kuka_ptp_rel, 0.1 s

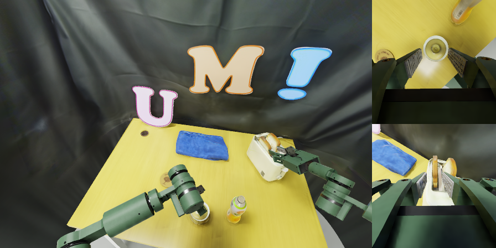R joints 118 -49 34 88 2 -36 -139, 662 -442 227, 80 10 -59, 29 -92 25, 35. L joints -105 -119 152 -67 2 85 -7, 436 -49 145, 14 -21 -97, -85 -53 -1, 57. Torso joints 344. Base. Camera 113 2 923, 73 0 -68, 0 -100 0

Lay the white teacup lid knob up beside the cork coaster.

R: GRIP(34.4)
L: PTP_REL {A1 -0.03, A2 -0.18, A3 -0.05, A4 1.78, A5 0.09, A6 -1.69, A7 -0.02}
L: GRIP(48.5)
